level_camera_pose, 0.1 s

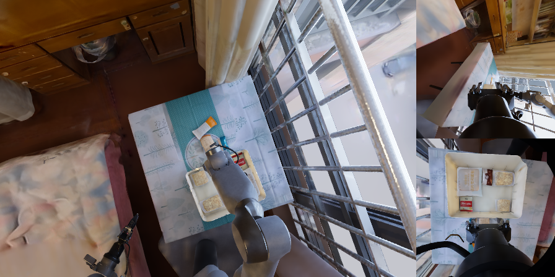R 45 1244 7, -1 100 4, -91 1 -41, 75. L -302 1204 -233, 41 43 80, 19 -90 38, 46. Camera 1361, 1 100 9, 100 -1 0
R511811252499600504409501459075 L425801192541543580519410538046

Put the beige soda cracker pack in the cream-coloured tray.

R508814261499600503409500458075
